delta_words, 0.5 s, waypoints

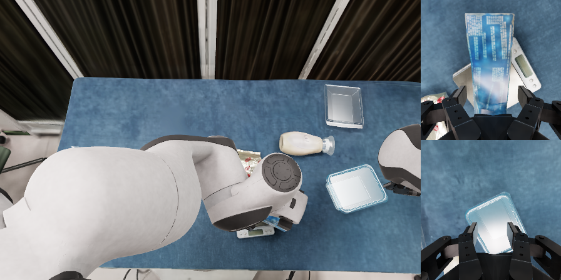R 443 704 198, 0 100 0, -17 0 -99, 42. L 120 804 137, 0 100 -1, -43 -1 -90, 72. Camera 856, 0 92 38, 100 0 0

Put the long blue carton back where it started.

R away 1 close 1 L left 1 up 4 away 2 tipaway 0 close 1
